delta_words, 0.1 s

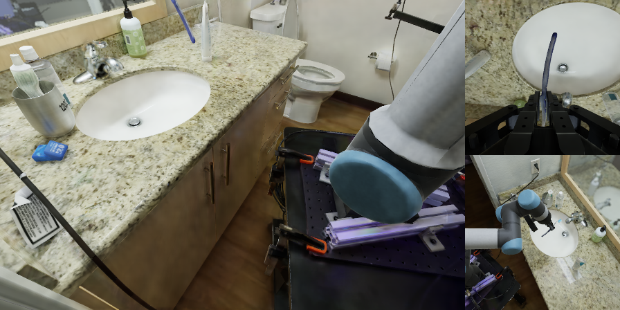R -131 106 631, -30 92 25, -47 9 -88, 8. Camera 372, 3 72 69, 100 -4 0

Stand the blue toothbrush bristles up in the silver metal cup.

R left 112 down 1 near 45 tipaway 7 ccw 10 tipleft 11 close 8
